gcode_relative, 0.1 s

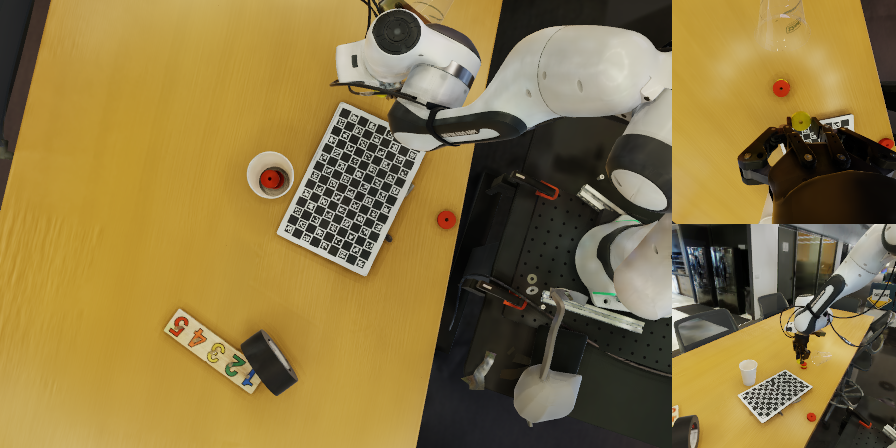R 532 -154 93, 1 -3 -100, -94 35 -2, 36. Camera 488 219 1473, 3 -7 -100, -94 -35 0

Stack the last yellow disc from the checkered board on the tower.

G91 G1 X1.6 Y-11.5 Z-0.5 A0.0 B0.0 C0.0 S24.8
